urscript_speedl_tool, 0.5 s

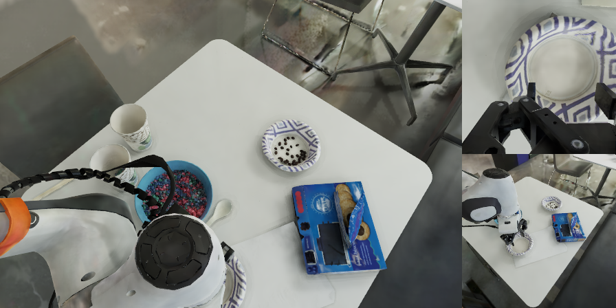R -49 628 38, 0 100 -2, 65 1 76, 68. Camera 702, 0 89 46, 100 0 0

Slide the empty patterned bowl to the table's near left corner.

speedl(in_tool([0.005, -0.006, 0.063, 0.00, 0.01, 0.00]), a=5)
rq_move(60)
